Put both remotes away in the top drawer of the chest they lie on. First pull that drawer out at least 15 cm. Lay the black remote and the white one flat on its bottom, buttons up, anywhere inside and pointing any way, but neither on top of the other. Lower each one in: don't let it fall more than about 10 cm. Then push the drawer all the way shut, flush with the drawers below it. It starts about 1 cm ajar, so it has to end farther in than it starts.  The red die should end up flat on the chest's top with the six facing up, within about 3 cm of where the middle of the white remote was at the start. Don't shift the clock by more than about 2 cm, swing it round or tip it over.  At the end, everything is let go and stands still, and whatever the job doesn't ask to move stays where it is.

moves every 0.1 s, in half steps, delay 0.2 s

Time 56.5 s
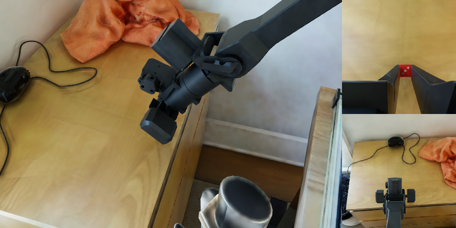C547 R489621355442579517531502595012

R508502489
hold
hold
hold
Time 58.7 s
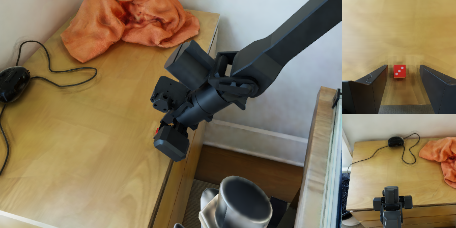C547 R493627352441579517529502596043

R508450497
R502426496497500489500
R495416497495500479500
R493410496492498476500
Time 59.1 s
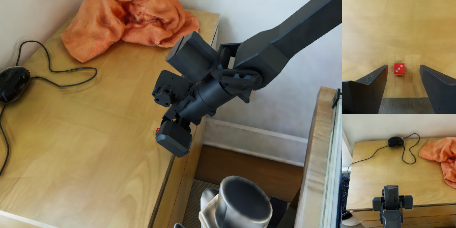C547 R494621351442580516529501596043

R495414497492498476500
R493414496492500476500
R493416496493500474500
R494448499497500485500
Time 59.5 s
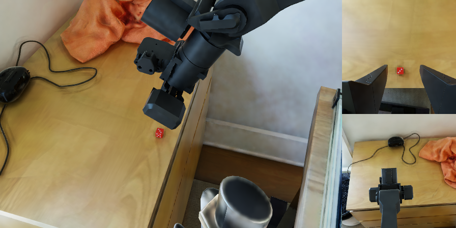C547 R492604351457589512529501596043

R498480499
hold
hold
R497504501499500497500
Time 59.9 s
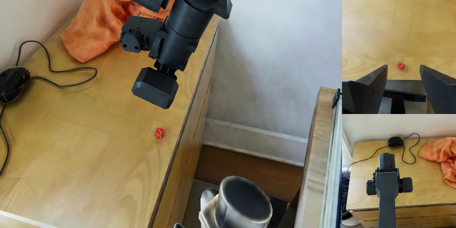C547 R491596350465593509528501596043

R495518502498500487500
R494540503493500474500
R495556502490498463500
R497564501488498458500
